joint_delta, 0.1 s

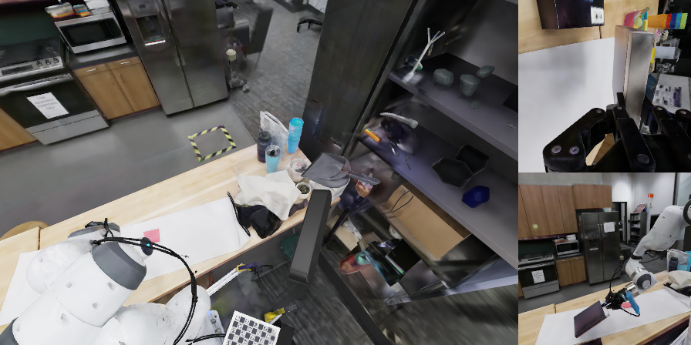R joints 9 -3 5 -159 116 128 -66, 409 245 174, 37 82 -43, 18 38 90, 18. Camera -149 -203 1116, 45 -35 -82, -62 -78 0

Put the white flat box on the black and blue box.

R516539515495555418429482
